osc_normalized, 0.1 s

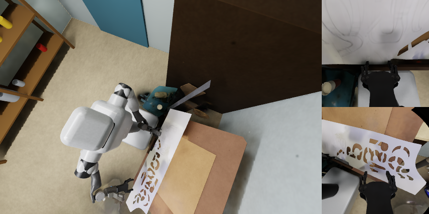R 248 -434 351, 74 30 -60, 36 -93 -2, 72. L 292 59 161, 64 0 -77, -4 -100 -3, 71. Camera 295 114 1492, -7 16 -99, 92 38 0

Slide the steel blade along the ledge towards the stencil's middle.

[0.000, 0.000, 0.000, 0.000, 0.000, 0.000, -1.00, 0.000, -0.014, 0.003, 0.000, 0.000, 0.000, -1.00]
